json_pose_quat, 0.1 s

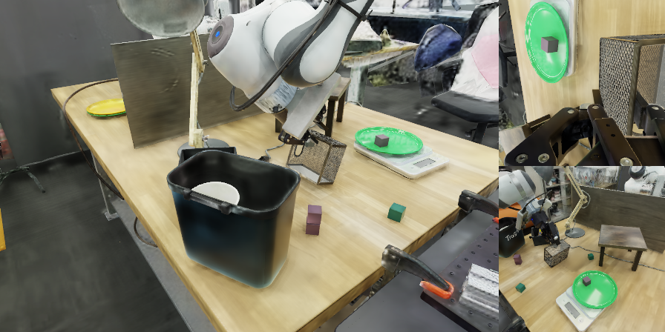R 489 18 116, -3 -72 -69, 5 69 -73, 32. Camera 24 560 428, 70 -52 -50, -60 -80 -2
{"arm": {"position": [0.489, 0.018, 0.116], "rotation": [0.002, -0.030, -0.918, 0.395], "gripper": 0.032}}

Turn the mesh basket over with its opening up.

{"arm": {"position": [0.486, 0.010, 0.108], "rotation": [0.004, -0.011, -0.925, 0.381], "gripper": 0.026}}
